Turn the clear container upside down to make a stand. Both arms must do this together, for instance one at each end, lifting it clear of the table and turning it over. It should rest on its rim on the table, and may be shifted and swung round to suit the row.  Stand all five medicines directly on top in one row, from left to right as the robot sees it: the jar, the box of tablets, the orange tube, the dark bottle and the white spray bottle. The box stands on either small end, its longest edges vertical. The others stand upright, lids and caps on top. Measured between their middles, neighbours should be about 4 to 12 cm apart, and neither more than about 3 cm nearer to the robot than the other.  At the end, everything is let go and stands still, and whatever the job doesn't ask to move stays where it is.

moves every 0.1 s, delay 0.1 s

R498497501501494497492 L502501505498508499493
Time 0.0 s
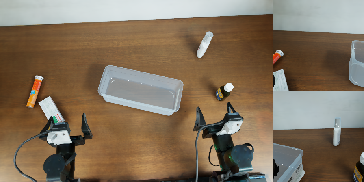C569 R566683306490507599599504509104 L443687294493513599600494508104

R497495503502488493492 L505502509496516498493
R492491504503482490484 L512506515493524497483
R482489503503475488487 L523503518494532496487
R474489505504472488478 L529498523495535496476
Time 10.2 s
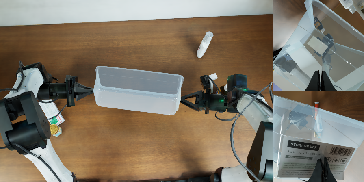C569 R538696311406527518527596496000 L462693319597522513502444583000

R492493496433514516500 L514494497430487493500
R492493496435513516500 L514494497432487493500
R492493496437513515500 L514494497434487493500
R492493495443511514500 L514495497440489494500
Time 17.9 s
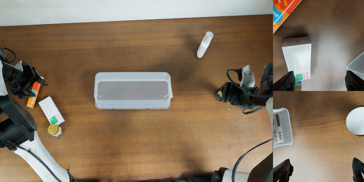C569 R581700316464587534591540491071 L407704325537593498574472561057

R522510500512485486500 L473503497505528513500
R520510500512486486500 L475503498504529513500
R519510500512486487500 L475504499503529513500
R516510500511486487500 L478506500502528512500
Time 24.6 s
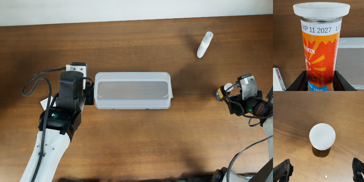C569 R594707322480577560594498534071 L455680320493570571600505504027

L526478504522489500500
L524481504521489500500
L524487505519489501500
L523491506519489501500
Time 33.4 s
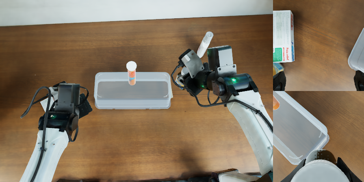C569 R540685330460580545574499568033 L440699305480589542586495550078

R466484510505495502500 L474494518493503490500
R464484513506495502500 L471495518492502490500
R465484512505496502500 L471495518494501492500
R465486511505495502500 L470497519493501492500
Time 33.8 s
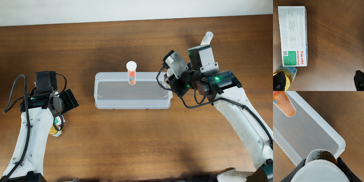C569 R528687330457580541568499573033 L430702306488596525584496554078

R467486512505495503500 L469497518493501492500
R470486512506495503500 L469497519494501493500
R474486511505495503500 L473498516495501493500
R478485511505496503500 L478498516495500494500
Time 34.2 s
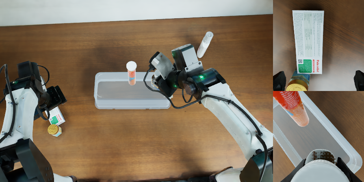C569 R518690330454581537563500578033 L420705308496600509583498556078

R480483511506496503500 L480498515496500495500
R482483511506497503500 L482497514498499496500
R485481511506497503500 L486495513501499497500
R488482511506498503500 L489496512500499497500
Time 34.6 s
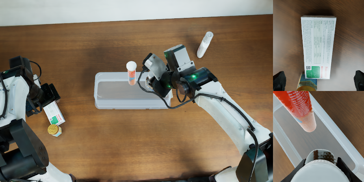C569 R513692330453581535560500580033 L415708310502600499582499557078

R490483511506499503500 L492497511499499497500
R491484510506499503500 L493499510498498496500
R492487510505500503500 L493499509498498496500
R492489509504500502500 L492500510498497496500
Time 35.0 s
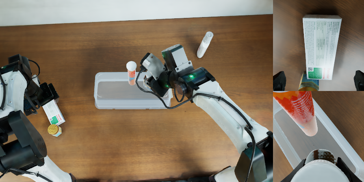C569 R512691331452580536559499581033 L414710310506599491582501557078

R493491507503500502500 L492498511499498497500
R494490506503500502500 L493496511502498499500
R495488507504500502500 L494494510504498500500
R496488506503500502500 L494492510505498500500
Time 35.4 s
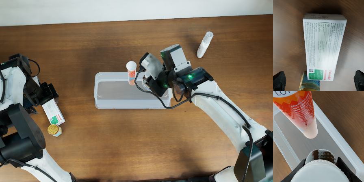C569 R511692332451580536559499581033 L413712310509599485582502558078

R496489506503500502500 L494492510505498500500
R496489506503500502500 L494492510505498500500
R496489506503500502500 L495494508504499500500
R497490505503500502500 L497496505
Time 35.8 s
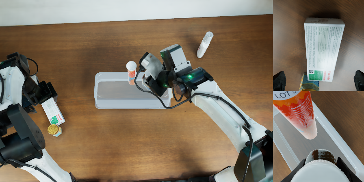C569 R510692332451579537559498581033 L412711311508599488581500559078

R497490505 L499498502
R498493503
R499495501
R499498500
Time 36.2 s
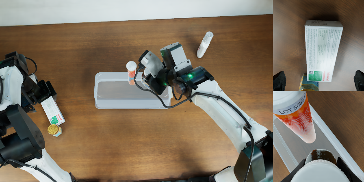C569 R510690333450578539559497581033 L412710312509599489581499559078

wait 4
R500501501500500500506 L501508500
R499504503 L502518500
R499507504 L504529497
R499511503 L508539489496500498500
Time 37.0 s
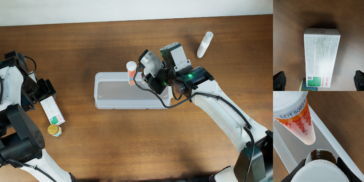C569 R509689334450577540559497581033 L411712314507600493581498559078

R500515501 L509540486494500498500
R501517500 L510538486494500497500
R502519497497500498500 L509530487495501498500
R503521495496500498500 L509525488495501498500
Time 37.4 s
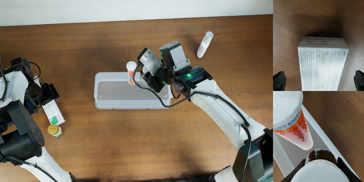C569 R508689336449575541559496581033 L411721313507600493581498559078

R504521494496500498500 L508518489495501498500
R505521493495500497500 L508515489495500498500
R505521492495500497534 L507513490495500498495
R505521492495500497534 L507513490496500498495
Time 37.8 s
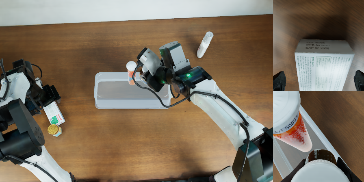C569 R508689337448574542559495581041 L411723313508599493581498559077

R505521492495500497519 L507512490496501498491
R504518493495500498500 L507512490496501498491
R503512496497500498500 L506509492496501499491
R502507498 L504506496498500499491
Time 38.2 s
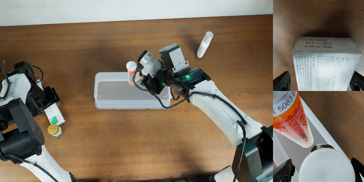C569 R509693335450577540559497581067 L412725311509599491581499559065

R502504499 L502503498499500500491
R501503499 L501501499500500500491
R501502499 L500500500500500500491
L501500500500500500491
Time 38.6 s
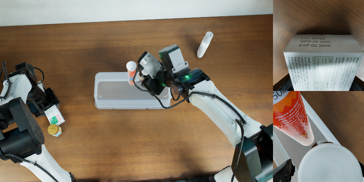C569 R509694335450577539559497581067 L412726310509599489581499559052

L501500500500500500491
L501500500500500500491
L501500500500500500495
L501500500500500499495
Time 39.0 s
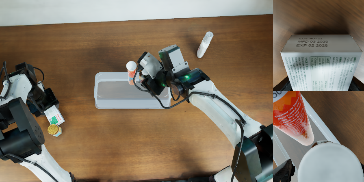C569 R509694335450577539559497581067 L412726310509599489581500559049

R504496498 L502489500500500499495
R506491496 L502479501501501499506
R509482494 L505469505508506498500
R511472493 L505459514517510498500
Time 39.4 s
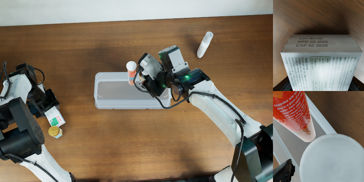C569 R510695333451579536559499581067 L414725309511598487581499559049

R516461493505501503500 L510450518523515497500
R520453494507503504500 L516448518525517496500
R527457492507507504500 L521453517524518495500
R532465490506511503500 L525456517523518495500
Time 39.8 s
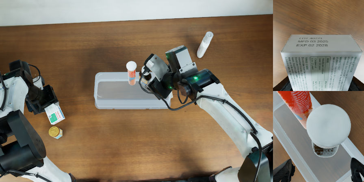C569 R516689329453580537561499579067 L417714312514599504587486548049

R538477488504514502500 L528457518523519495500
R541485489502517501500 L530456518524519494500
R543489492502518501500 L530456518524519494500
R543491494502518501500 L531456517524519494500
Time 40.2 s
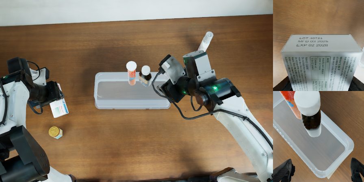C569 R527684325457579545571498571067 L425704317522595522592472528049

R544494500502518501500 L532456517524519494500
R543496506502518500500 L532456516524519494500
R540500515502518500500 L532455516525519494500
R537501521503517500500 L533455515525519494500
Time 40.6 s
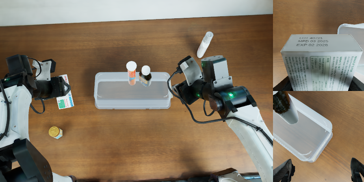C569 R541685325467579551583498556067 L433695323533587537593463504049

R533502528504517500500 L533454514524519494500
R530507531502517500500 L534453513524519494500
R526510533500518500500 L533453514525519494500
R525508535501519500500 L533451513526519494500
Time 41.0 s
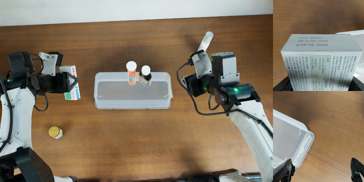C569 R551688333475578557591498542067 L442686329545575548589459480049

R524503539503519500500 L535451511525519493500
R525496543505519500500 L537451510525519493500
R525493546506519500500 L539454508526519493500
R525493546506520500500 L541456505525519494500
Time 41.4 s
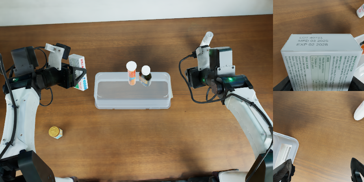C569 R557695342486580558596498526067 L452677335559560554581461456050

R525494545505520500500 L544465498524519493500
R526494545505520500500 L545473494523518493500
R526494546506520499500 L544486487521518493500
R526494546506520499500 L541495483520518493500
